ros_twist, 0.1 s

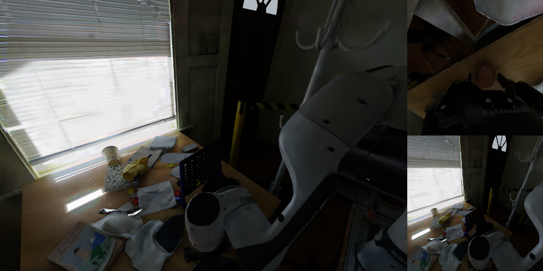R 428 388 19, 4 -15 -99, 56 82 -10, 72. Camera 273 592 662, 58 -62 -53, -71 -70 3

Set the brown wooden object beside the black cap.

twist: {linear: {x: 0.002, y: -0.001, z: 0.097}, angular: {x: 0.00, y: 0.00, z: 0.00}}
gripper: {position: 0.072}
